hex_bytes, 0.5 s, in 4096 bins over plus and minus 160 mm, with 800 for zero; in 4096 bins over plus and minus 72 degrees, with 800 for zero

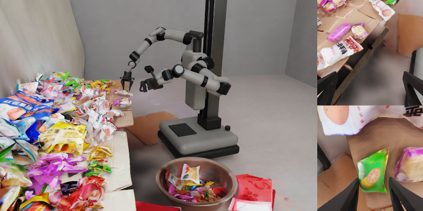R -238 600 1992, -9 98 -16, -100 -9 5, 41. L -71 482 1620, -53 56 63, 77 0 64, 89. Camera 613, 0 34 94, 100 0 0

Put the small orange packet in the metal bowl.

8018047E98008008008AA800800800800800800002
